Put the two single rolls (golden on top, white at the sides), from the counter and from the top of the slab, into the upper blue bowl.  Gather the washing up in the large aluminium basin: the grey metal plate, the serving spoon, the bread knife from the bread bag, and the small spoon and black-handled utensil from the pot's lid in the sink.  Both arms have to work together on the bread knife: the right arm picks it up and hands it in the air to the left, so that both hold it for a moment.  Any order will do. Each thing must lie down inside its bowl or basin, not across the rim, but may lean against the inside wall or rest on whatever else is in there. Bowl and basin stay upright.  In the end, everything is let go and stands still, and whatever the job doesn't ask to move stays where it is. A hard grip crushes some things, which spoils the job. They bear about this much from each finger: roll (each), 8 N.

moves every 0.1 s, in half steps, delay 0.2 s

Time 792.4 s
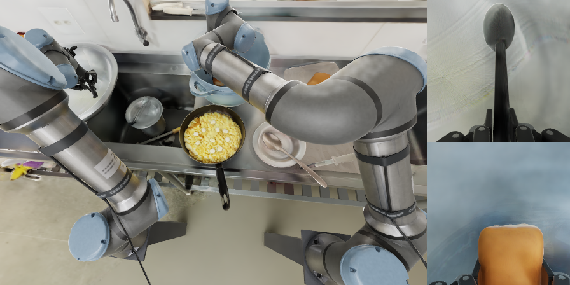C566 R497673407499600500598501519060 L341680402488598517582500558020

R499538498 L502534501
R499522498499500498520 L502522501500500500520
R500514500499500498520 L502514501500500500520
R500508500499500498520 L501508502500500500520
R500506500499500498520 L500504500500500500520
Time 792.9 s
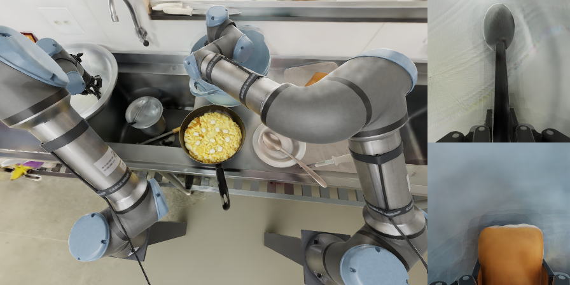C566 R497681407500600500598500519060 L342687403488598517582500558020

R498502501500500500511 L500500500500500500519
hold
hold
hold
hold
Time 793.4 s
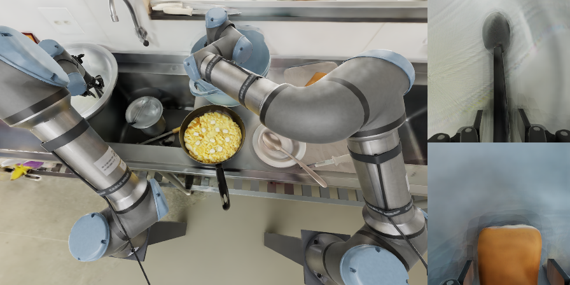C566 R497682407500600500598500519080 L342689403488598517582500558040

hold
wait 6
R502486499 L500492500
R502472499 L500482500
R504434499 L500456500
R504398499 L498432501
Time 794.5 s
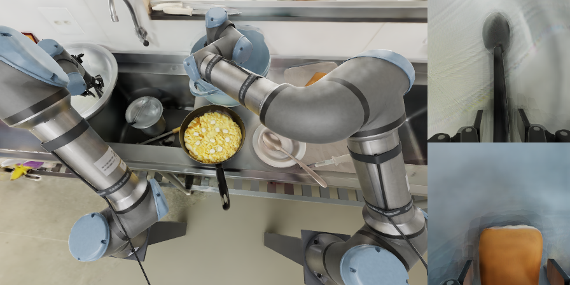C566 R497682407500600500598500519080 L342688403488598517582500558039

R510354499 L493404498
R516322498 L488382495
R524296495 L483358490
R529280494 L478342488
R548284484500506500500 L500336477501504502500
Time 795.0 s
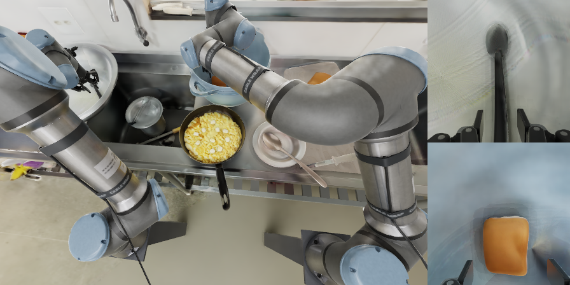C566 R498665407500600500598500519080 L341677402488598517582500558039

R565292473500510500500 L524338468499510504500
R576334466499550502500 L569374457499528511500
R582374460499586502500 L608412448498546515500
R587414454497620505500 L640456444497556520489
R592444451497640505500 L658490442495562520489
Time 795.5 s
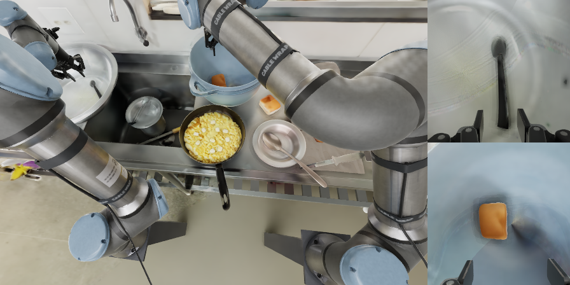C566 R506633404499600500600501508080 L345652398487598518585502552039

R599468445498652507500 L667510442498562521489
R604482443498658507500 L673522442498562521490
R607492438498660507500 L675526442498560521494
R611498437496660507500 L675528442498560521500
R612502435496662507500 L672536441496564522500
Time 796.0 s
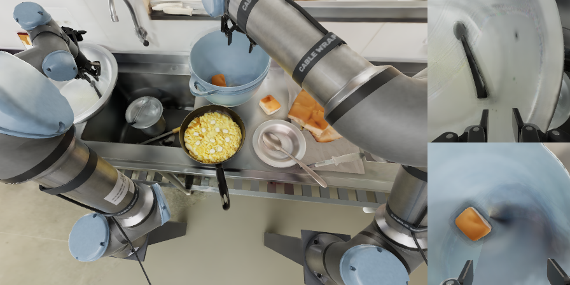C566 R519626397497600500583503444080 L366652390483596521596512525028

R614502434496662507500 L670544439496566522500
R613506437498662507500 L649572439496564522500
R611508437498662507500 L629596436497560520500
R604514441498662507500 L583626441499550517500
R599522445498660507500 L543648446498542515500
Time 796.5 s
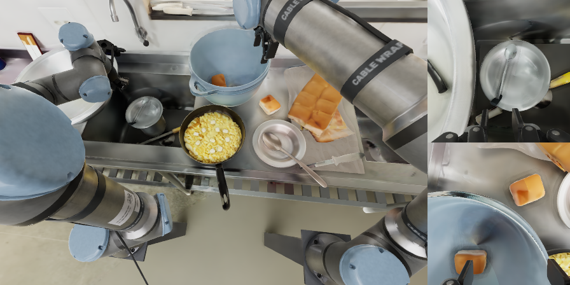C566 R535626388494600503512503401080 L392658382480595525597523493028

R588532452498660507500 L505664465497534511500
R581542456498658507500 L476672482498528509500
R574590462497620505500 L456670513498520507500
R572634467499582502500 L441664535499512504500
R550676479499546502500 L433656558499506502500
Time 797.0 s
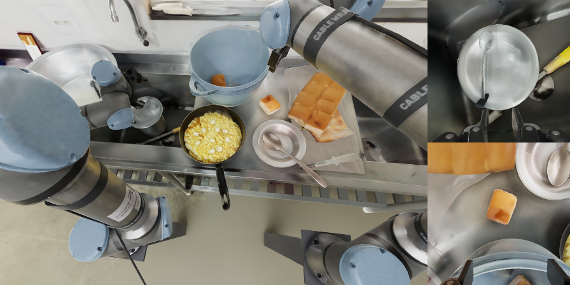C566 R550630380494600507435501424080 L398679376479593529591530472028

R531704491498524501500 L430646574
R515708500498510501500 L433628577
R504706505 L438614574
R500668506 L452588557
R499632504 L463568544
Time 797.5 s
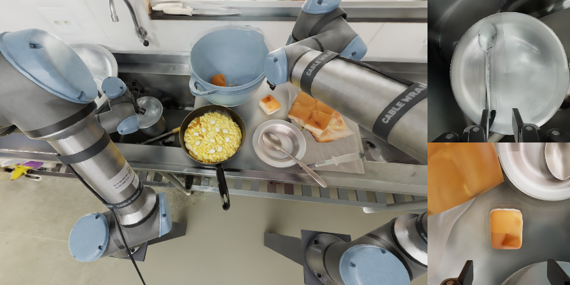C566 R556655378495600507417500445080 L388702384478593529590531468028

R501588502 L477544527
R500554500 L486526516
R500530500 L492514509
R502516499 L495508505
R502508499 L499506502
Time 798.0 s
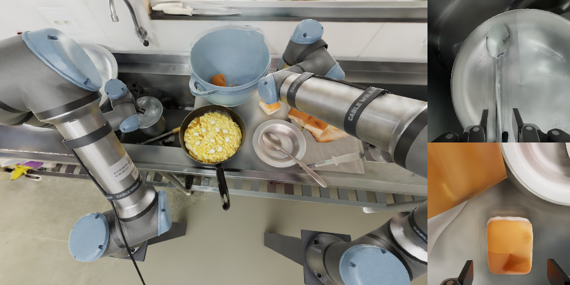C566 R556673379495600507417500445080 L383711390478593529590531468028

R502504499 L499504502
hold
hold
hold
hold
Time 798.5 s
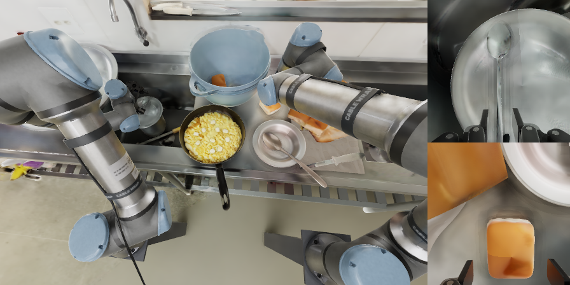C566 R556675378495600507416500445080 L383712391478593529590531468028

hold
R496510501 L499508502
R492520502 L497516505
R488538503 L493534510
R487554504 L490550515
R489564505 L488558518
R491568505 L487562520
R493564504 L488556518
R495560504 L490548515
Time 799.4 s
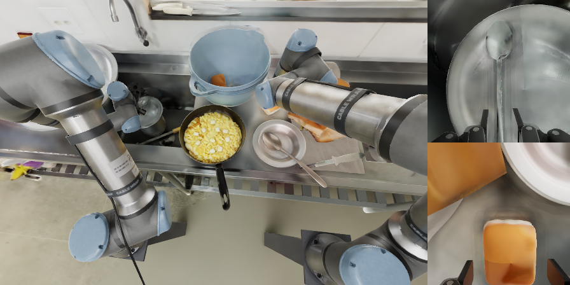C566 R555680379495600507416500445080 L382717393478593529590531468028

R497544503 L493534510
R497528503 L495522505
R498516501 L497512503
R498508501 L499506502
R498506501
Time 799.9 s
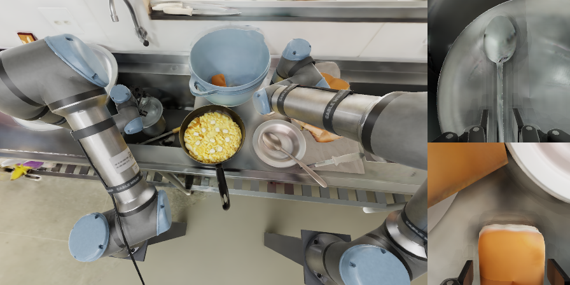C566 R554688380495600507416500445080 L380724395478593529590531468028

hold
hold
hold
hold
hold
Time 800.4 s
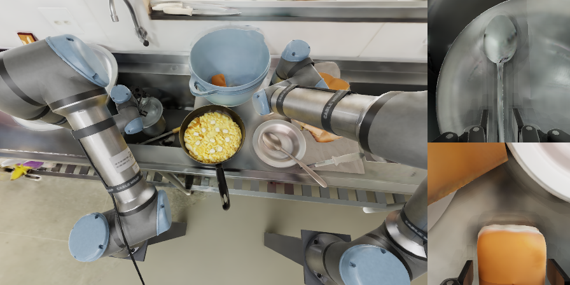C566 R554689380495600507416500445080 L380724395478593529590531468028

hold
R500498500500498500480 L500500500500500500472
R500500500500498500480 L500500500500500500472
R500500500500498500480 L500500500500500500472
hold
R500500500500500500489 L500500500500500500480
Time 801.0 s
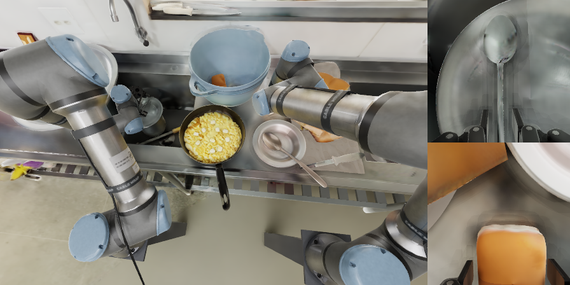C566 R554689380495600507417500445071 L380724395478593529590531468020

L500500500500500500491
R503490497 L501490498500500500491
R505480495 L503478495500500500491
R510456491 L509452487
R513432488 L515430479
R513430488 L516426477
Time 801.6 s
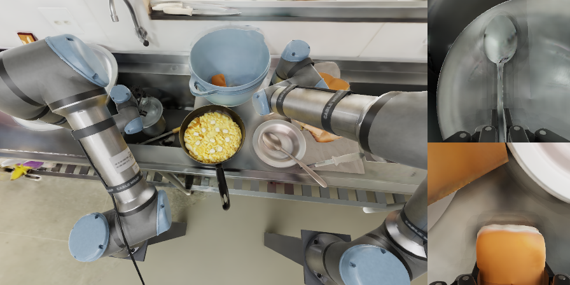C566 R554688379495600507417500444060 L380724395478593529590531468009

R511434488 L518428476
R509452493 L513448482
R505466496 L509466487
R502480499 L504480493
R502488501 L503490497
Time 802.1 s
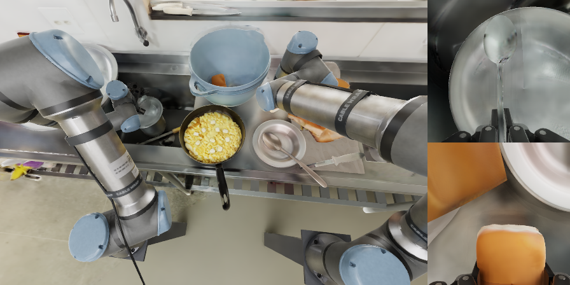C566 R556680377495600506417500444060 L382714392478593529590531468009

R501492502 L502496499
R501494502
R501494502
R501496502
hold
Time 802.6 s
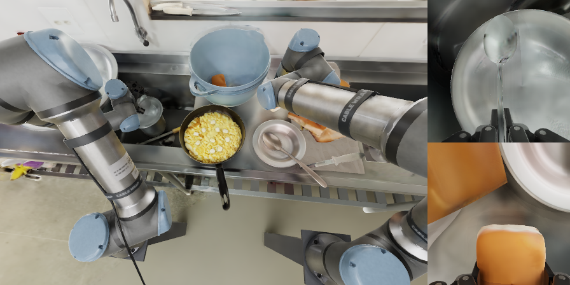C566 R556678377495600507417500445060 L383712391478593529590531468009

hold
hold
hold
hold
hold
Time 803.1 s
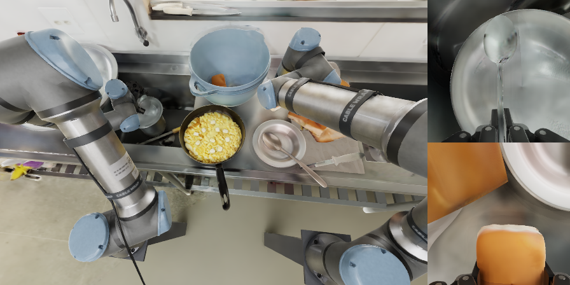C566 R556677378495600507417500445060 L383712391478593529590531468009

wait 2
R501488498 L504488491
R504474493 L507478481
R510432485 L518446455
R516394477 L530418431
R524350468 L542384407
R528318461 L551358388
R533296455 L556330397501494498491
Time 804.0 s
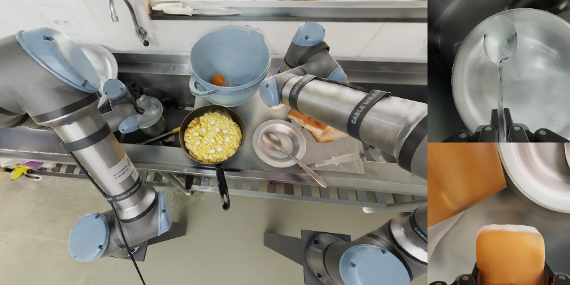C566 R557671376495600507417500445060 L385707387478593529590531468009

R534282453 L555310409501490498491
R527276457 L551294444500482494491
R519272463 L545284475502478491491
R472308504 L524280504501472489491
R427344544 L503278526501466489491
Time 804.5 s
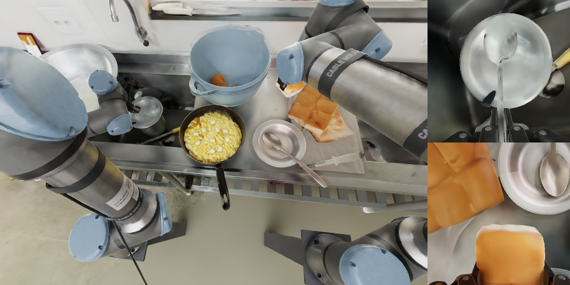C566 R562641370495600507417500445060 L392681374478593529591530472009

R384404583 L446314543502452485491
R353454612 L394352553503438480491
R335492630 L344402559504430476491
R328516640 L312440562503426474491
R325536643 L291470564503426474491
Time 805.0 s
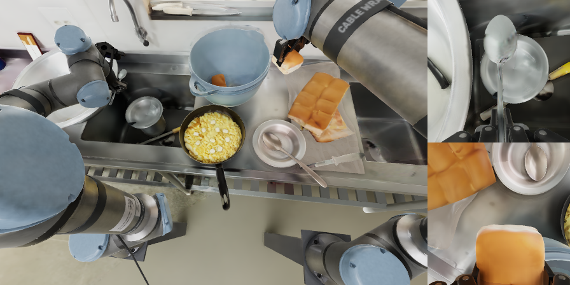C566 R548620379495600507417500445060 L387650379480595525597522496009

R325548645 L281486564503428474491
R347588633 L277498563503426474491
R366622621 L277508563503426474491
R408664593 L295546560504432476491
R445694570 L313584557502438479491
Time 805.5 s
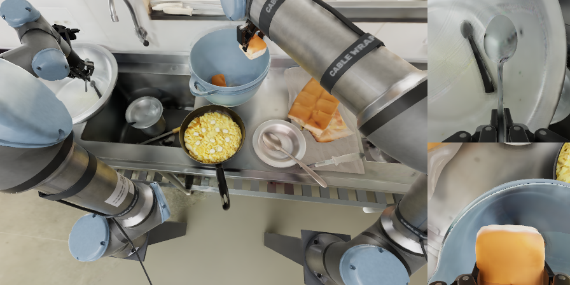C566 R525625399495600507417500445060 L358647389483597520595510530009

R476714548 L367636544502454485491
R499726534 L414674533501470489491
R508712523 L454682521501484496491
R515692515 L483678513501492498491
R513658509 L498654507
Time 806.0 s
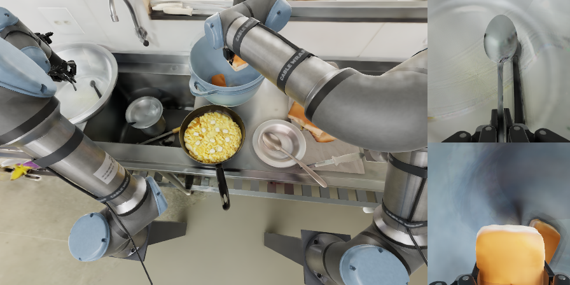C566 R516653410495600507417500445060 L334661397488598517583501556009

R510630506 L503628503
R507602502 L504600501
R504584501 L504580499
R504558499 L504554499
R502538499 L502534499
